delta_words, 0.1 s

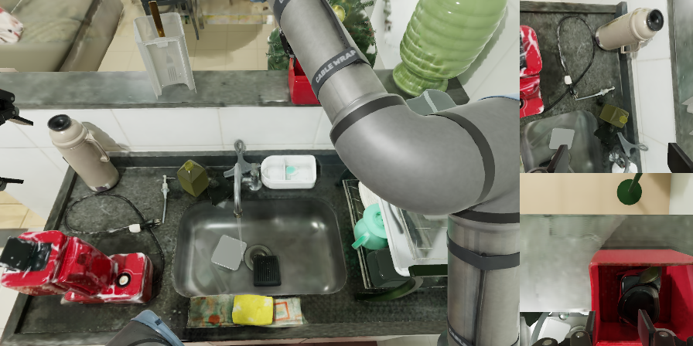R 120 494 686, 0 100 1, 100 0 4, 40. L -360 365 275, -1 89 46, 9 -45 89, 87. Camera 901, 1 84 55, 100 -1 0

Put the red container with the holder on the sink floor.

R left 9 down 1 away 1 close 6 L right 0 open 1
